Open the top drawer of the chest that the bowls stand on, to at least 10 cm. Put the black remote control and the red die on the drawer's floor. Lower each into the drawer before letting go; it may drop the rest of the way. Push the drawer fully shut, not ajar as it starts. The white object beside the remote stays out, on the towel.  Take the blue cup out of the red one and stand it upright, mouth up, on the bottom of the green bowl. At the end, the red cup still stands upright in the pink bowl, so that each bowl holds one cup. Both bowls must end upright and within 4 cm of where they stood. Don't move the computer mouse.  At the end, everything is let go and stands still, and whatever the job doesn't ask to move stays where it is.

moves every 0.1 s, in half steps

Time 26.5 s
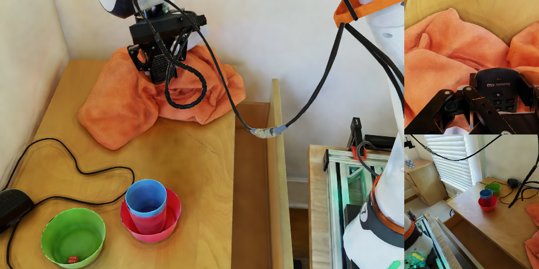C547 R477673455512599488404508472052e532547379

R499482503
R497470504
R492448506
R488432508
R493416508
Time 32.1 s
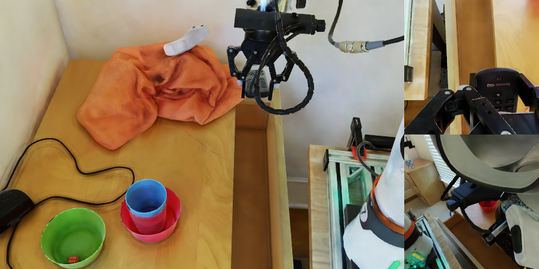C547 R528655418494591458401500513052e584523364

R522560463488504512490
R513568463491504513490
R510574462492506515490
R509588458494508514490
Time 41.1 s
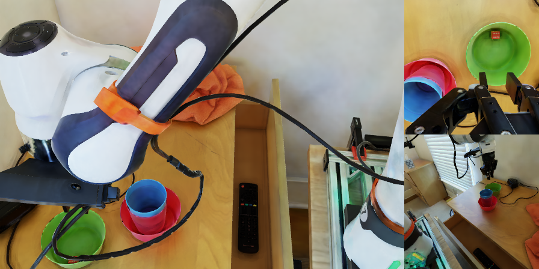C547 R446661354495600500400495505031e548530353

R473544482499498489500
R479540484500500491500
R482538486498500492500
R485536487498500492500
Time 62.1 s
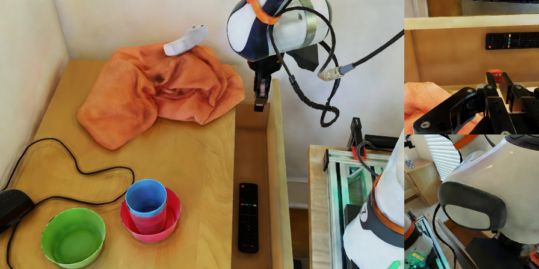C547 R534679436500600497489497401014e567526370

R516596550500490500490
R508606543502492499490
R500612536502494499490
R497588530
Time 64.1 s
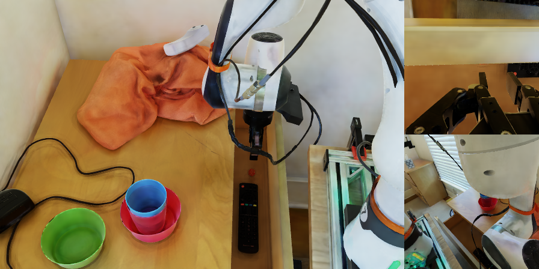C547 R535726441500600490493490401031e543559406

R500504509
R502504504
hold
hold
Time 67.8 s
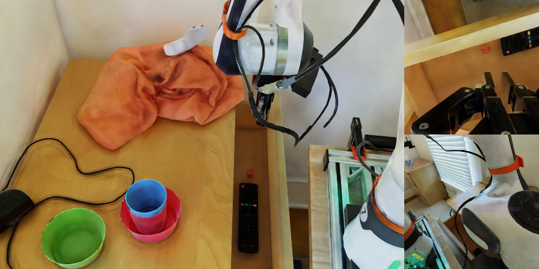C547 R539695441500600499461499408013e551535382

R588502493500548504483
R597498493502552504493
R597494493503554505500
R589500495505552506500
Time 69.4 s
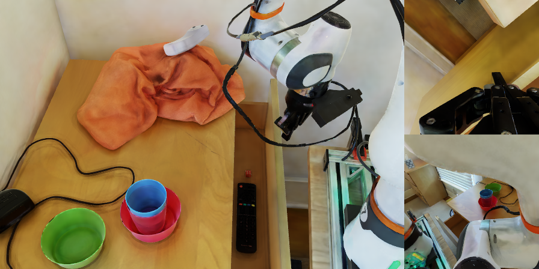C547 R553708439486599501425490434000e555542396

R410512512501500526500
R395512513502500532500
R410512512502498528500
R407512514503498534500
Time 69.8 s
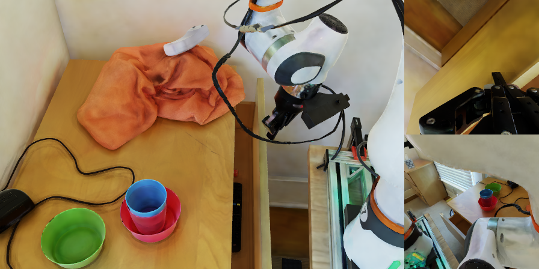C547 R542708440475597501427482434000e556543398

R407514514503498543500
R413514513503500543500
R419514512504500540500
R435512512505500529500
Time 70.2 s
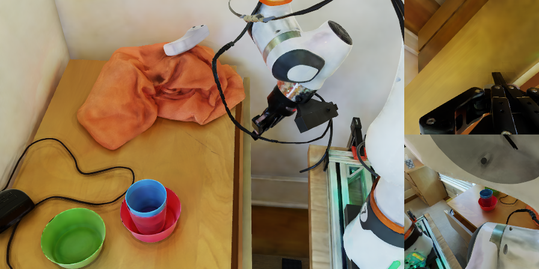C547 R533708440458591501431469434000e557544400

R443512510503500521500
R447510510503500516500
R447508510503500512500
R447508510503500512500
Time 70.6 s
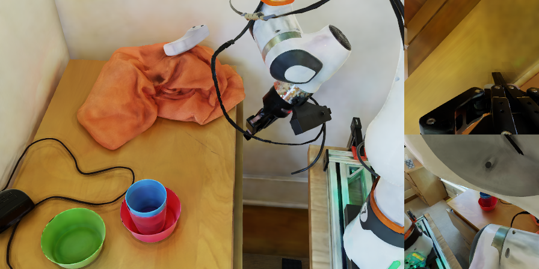C547 R528709441453588502433466434000e557545401

R449508509503500512500
R447508510503500512500
R447508510503500512500
R447508510503502510500
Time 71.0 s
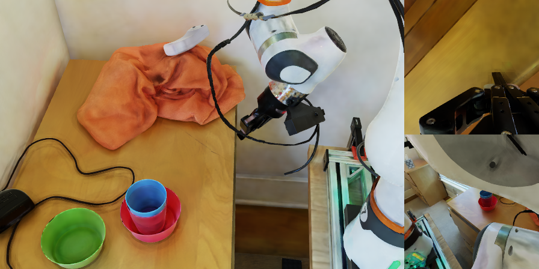C547 R524709441450587502435464434000e557546402

R447508510503502510500
R455508508504502509500
R464508509503500507500
R470508508503500505500
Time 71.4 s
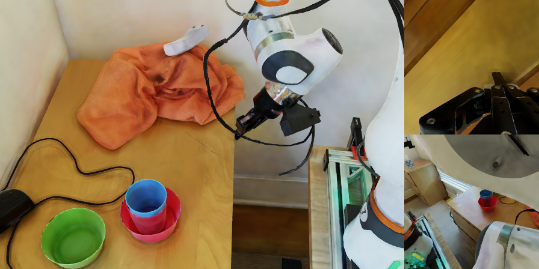C547 R522709441449586502435463434000e556546402

R470508508503500505500
R470508508503500505500
R470508508503500505500
R490492507
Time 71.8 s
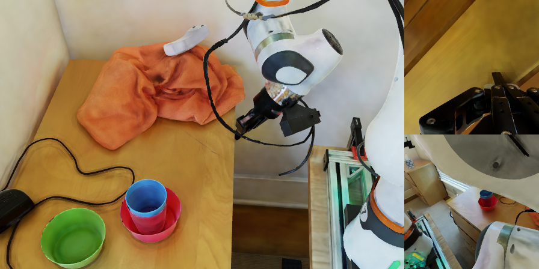C547 R522709441449586502435463434000e556546402

R507476505
R529456504504500503500
R550438502503500501500
R567408496500500491500
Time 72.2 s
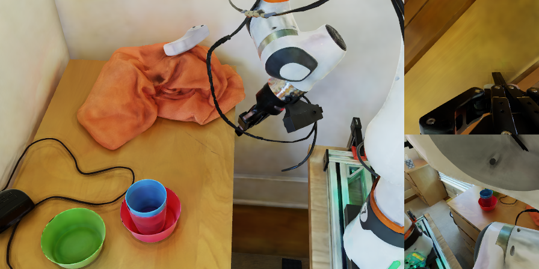C547 R524706443449586503435464433000e558544400

R574384488498502483500
R560364482499502470540
R541388480499504471540
R525380479500504464540
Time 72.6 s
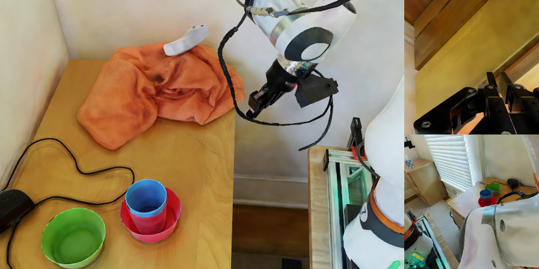C547 R530691444458591501432470433017e564534388

R519396475500504464540
R522404481501504462540e544448385
R519428484504504471540
R518454487506506484540
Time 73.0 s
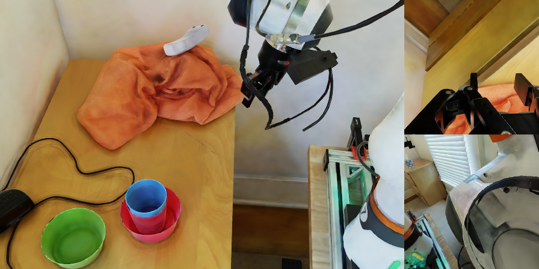C547 R530679442473596499429479433055e567527375

R521478488505506493539
R525494492505506496529
R523500498505504496520
R520498499505504496510
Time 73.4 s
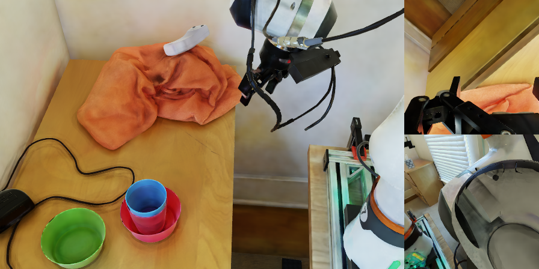C547 R531678441474597500428481434088e569526372

R513496500
R506496499
R502496499
hold
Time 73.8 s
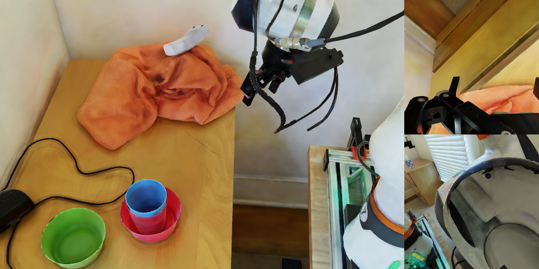C547 R533677441476597502427483434089e569526371

hold
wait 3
R496500500e498500501
R487498495498498501500e497500499
R471496490496498500500e496500495
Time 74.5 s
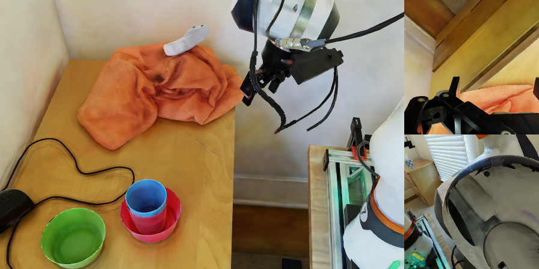C547 R532677441476597502427483434089e569526371

R453492481e494498492
R435486472491500500500e494498487
R420480463489500501500e494498483
R408476453487500500500e495496480
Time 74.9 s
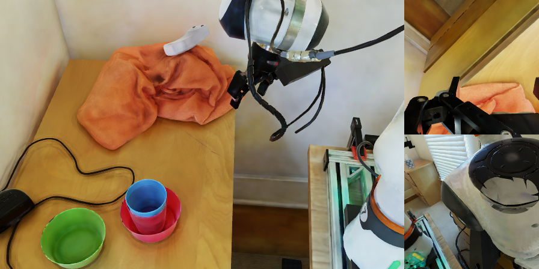C547 R524676437477597499427482434089e568525369

R400474444487500500500e494496478
R393472434486500498500e495496476
R392470424485500496500e495496476
R391468413486500494500e496496473
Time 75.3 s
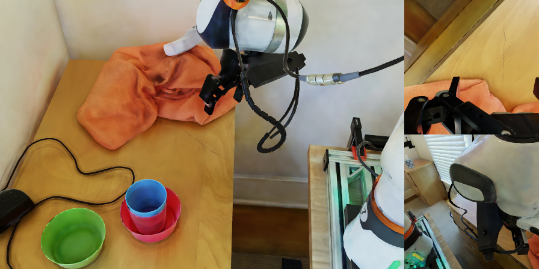C547 R509672427479598495427481435089e568525365

R393466403485502492500e498496472
R396466395486502489500e499496471
R404466389489504487500e500496473
R411466385490504485500e503496474
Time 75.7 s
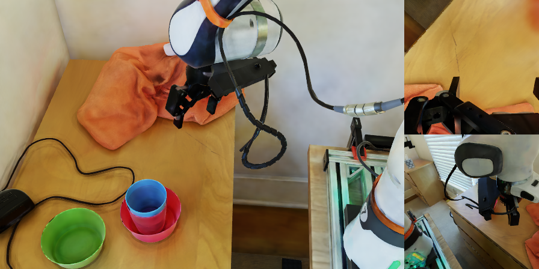C547 R494668411484598491425482436089e568524360

R420466381492504484500e506496475
R429464381497504484500e508496476
R440464387498506483500e509496478
R451466390501508484500e510496480
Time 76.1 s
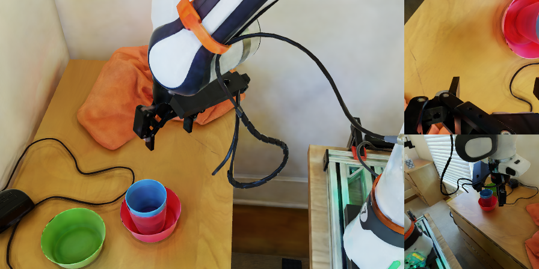C547 R484663395490599491423486437089e569523356

R459466398502508486500e511498481
R467468405504508485500e510498484
R473470413505508487500e509498487
R479472421507508488500e508498489
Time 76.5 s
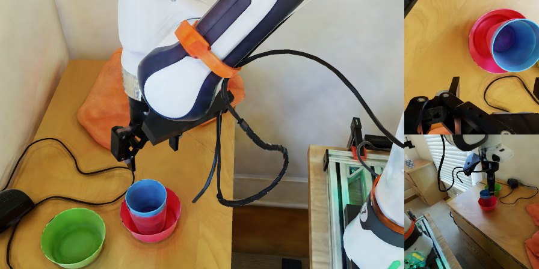C547 R477659377495600495420493440089e571523353

R484474430506508490500e506498490
R487476442506506490500e505500493
R492480455505506491500e504500494
R495484467505504491500e500500496
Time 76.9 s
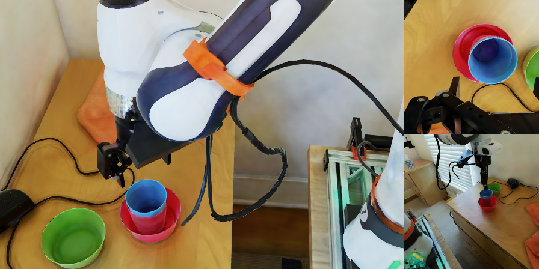C547 R475656368497600499418497442089e573523351

R498488481503504492500e497500499
R500492491501502493500e496500500
R501494497499502494500
R501496502499502494500
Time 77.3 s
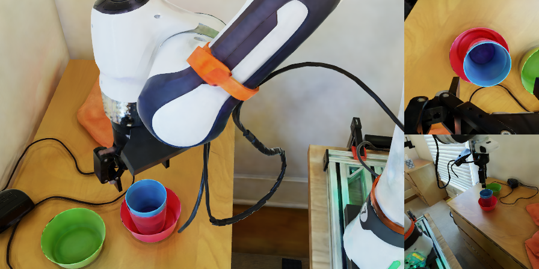C547 R474655366497600500418498443089e573523351

R502496504499500494500
R502496504499500494500
R499498503
hold
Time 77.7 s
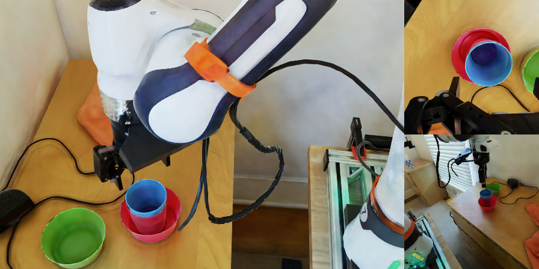C547 R475654366499600500418499443089e573523351

hold
R498504501
R498506501
R498506501
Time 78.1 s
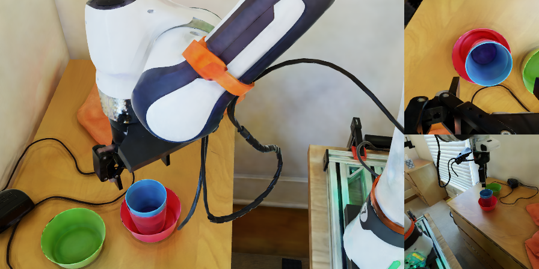C547 R475654366500600500418500443089e573523351

R498504501
hold
hold
hold
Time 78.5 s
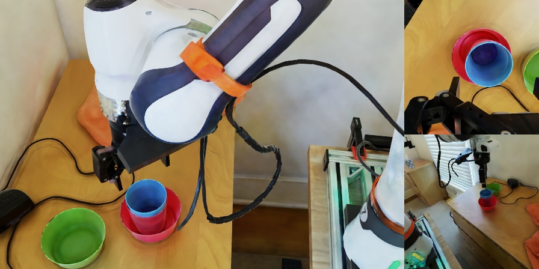C547 R474655366500600500418500443089e572523351

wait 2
R500520500
R502538499
R500556500
R500568500
R502570499
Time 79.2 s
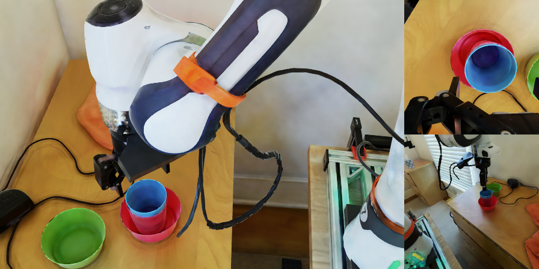C547 R474661366501600500418501443089e567524352

R502564499
R502554499
R502544499
R502536499
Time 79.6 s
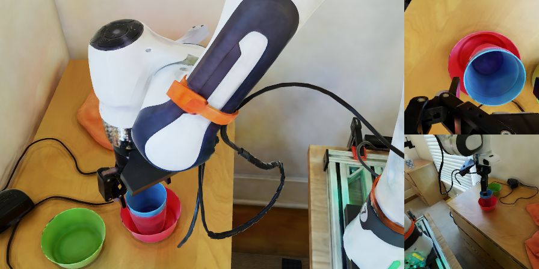C547 R474668366502600500418501443089e561525353

R504532498
R504524498
R504516498
R504508498
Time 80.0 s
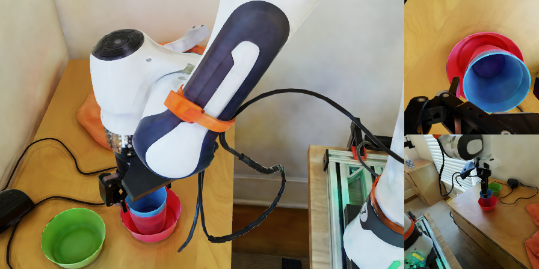C547 R474672366502600500418501443089e558526353

R504504498
hold
R504502498
R505500497501500502472
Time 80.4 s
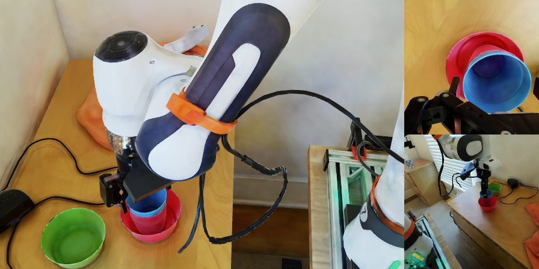C547 R474672366500600500418500443088e558526353

R504498498500500500472
R504496498500500500474
R501496497500500500483
R502496499500500500484
R502496499500500500484
R502496499
hold
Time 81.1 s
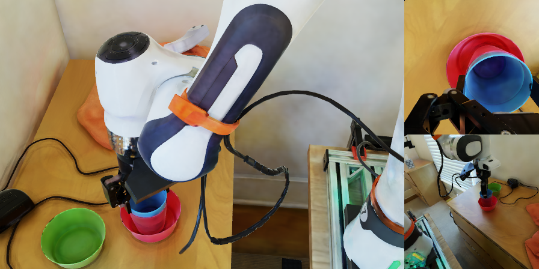C547 R475672366500600500418500443077e558526353

hold
hold
R508488498
R514476497
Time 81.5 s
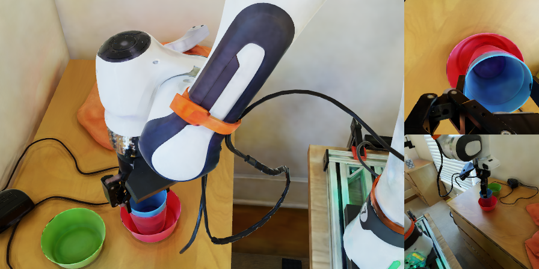C547 R475672366500600500418500443077e559525353

R511450499
R509428500
R503404501
R498390501
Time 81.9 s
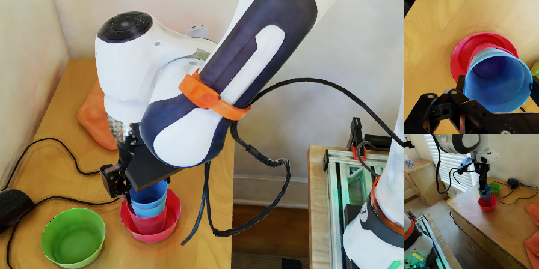C547 R475663366499600500418499443077e567524352

R496398502
R495410503
R495444503
R496470502
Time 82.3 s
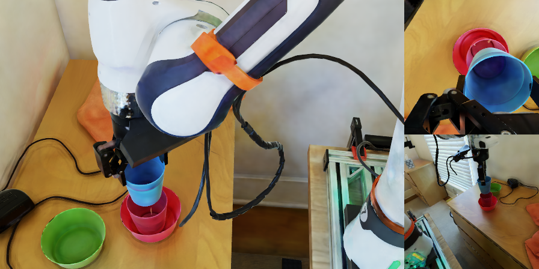C547 R475651366498600500418499443077e577522351

R496490502
R496500502
R495500503
R495500503
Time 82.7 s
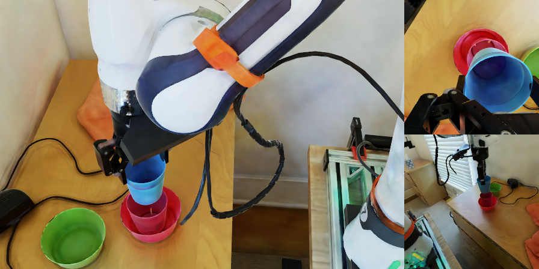C547 R476650365499600500418499443077e577522351

R493500503
R493502503
R493504503
R495504503
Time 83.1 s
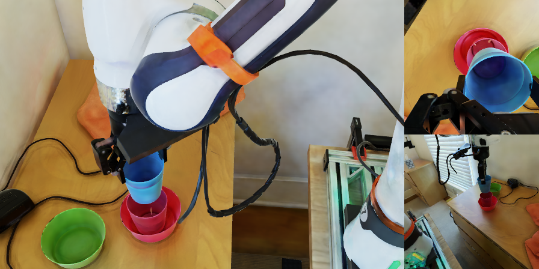C547 R475649366500600500418500443077e577522351

R498504501
hold
hold
hold
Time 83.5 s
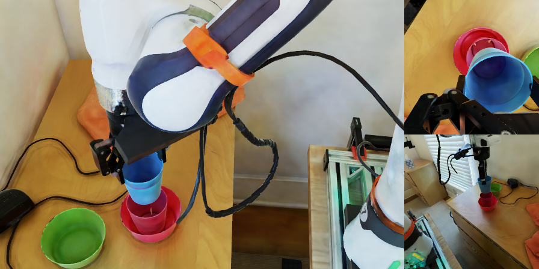C547 R474650366500600500418500443077e575522351

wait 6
R478498491
R454498482
R427502473
R407510465
R398520460
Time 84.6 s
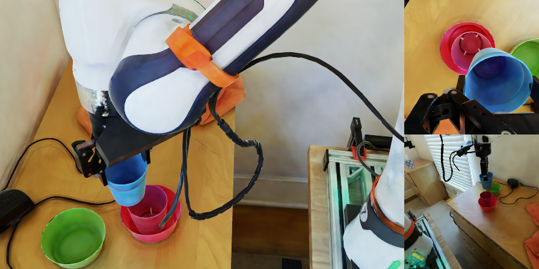C547 R466648363498600500418499442077e571523351

R420522468
R419530470
R417534471
R406536468
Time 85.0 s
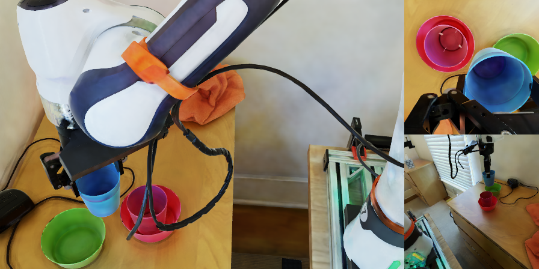C547 R457650360499600500418499442077e561525351

R422532471
R426548471
R429562472
R434566474
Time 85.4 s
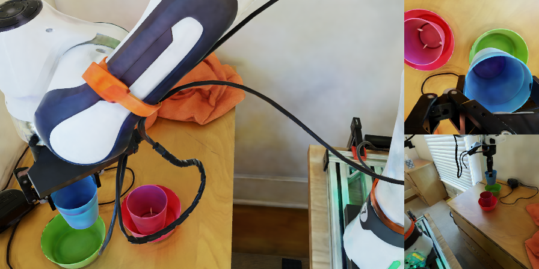C547 R446656356500600500418500442077e550529352

R446578480
R460582486
R471580492
R479566494
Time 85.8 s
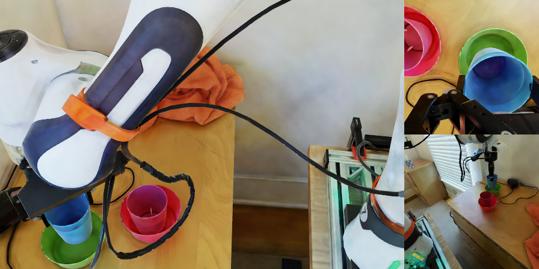C547 R442666354502600500418501442077e541534352

R481554494
R484544494
R484538494
R486532494
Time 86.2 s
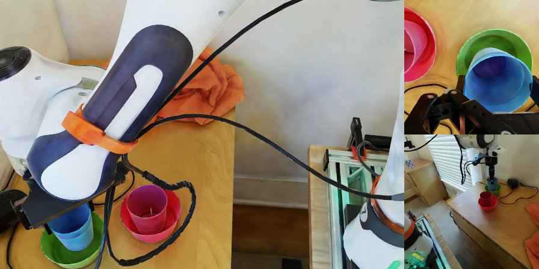C547 R442671354502600500418501442077e537536353

R487530495
R487530495
R488530494
R488530494
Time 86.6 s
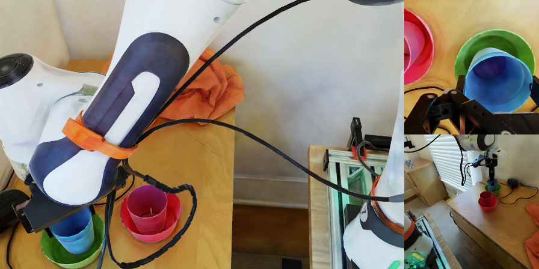C547 R442674354502600499418501442077e536537353

R488530494
R488524494
R488520494
R488516494
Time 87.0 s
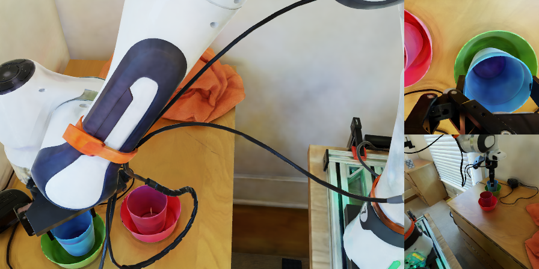C547 R441675354502600499418501443077e535538353

R489512496
R492512497
R494508501
R496504502
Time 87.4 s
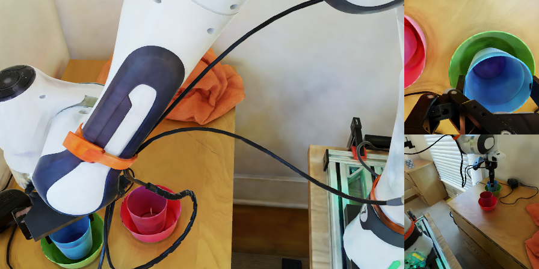C547 R440677353500600500418500443077e534539353

hold
hold
hold
hold
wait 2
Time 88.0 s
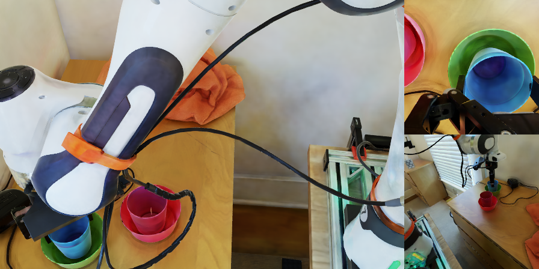C547 R440677353500600500418500443077e533539353

R503498501500500500514
R503498501500500500512
R503498501500500500512
R503498501500500500511
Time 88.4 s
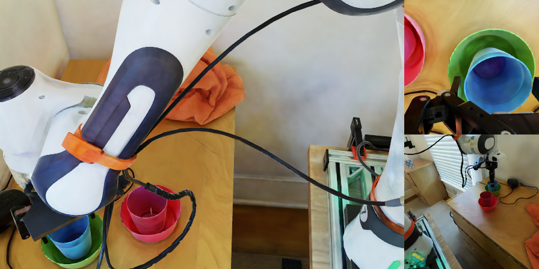C547 R440677353500600500418500443088e533539353

hold
hold
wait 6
R506480499
R509460500
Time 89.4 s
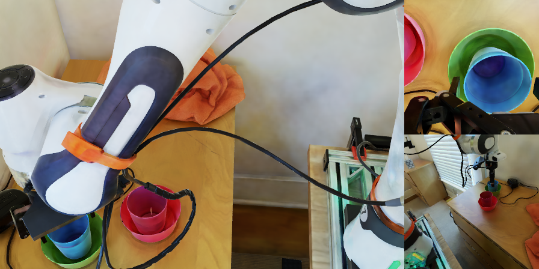C547 R439676353500600500418500443089e534538352

R509426500
R511400499
R511398499
R510406497
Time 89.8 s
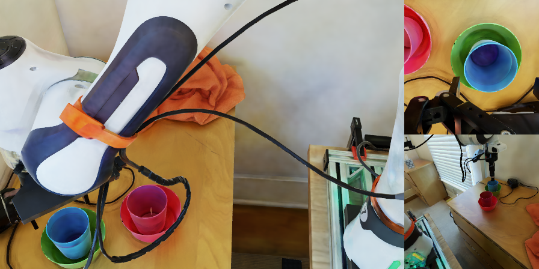C547 R439664354498600501418499443089e540534352

R509440496
R509470496
R506494495
R506504495
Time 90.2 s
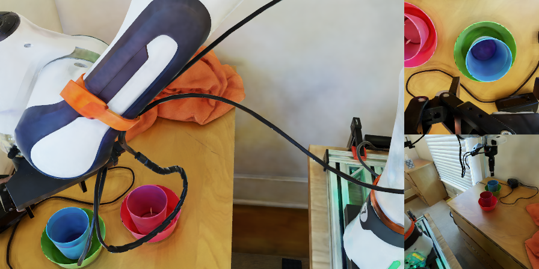C547 R439657354498600501417499444089e544532352

R505506493
R505506493
R502506495
R499504494
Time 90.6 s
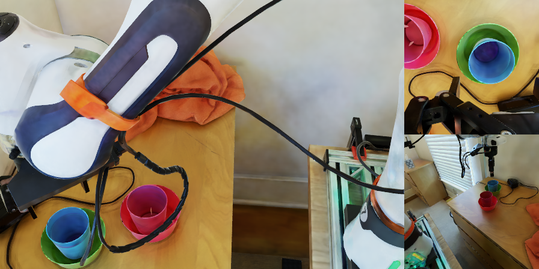C547 R441658354500600501417500444089e544532352

R497504495
R495502494
R494502496
R495500498
